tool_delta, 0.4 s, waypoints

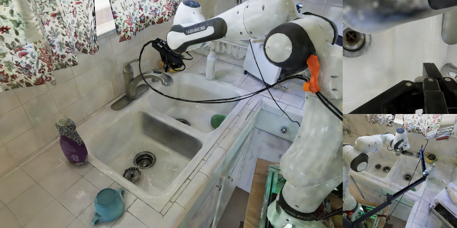R -21 583 1026, -27 93 24, -77 -36 52, 0. Camera 761, 0 64 77, 100 0 0

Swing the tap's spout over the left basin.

R513502499502504502500
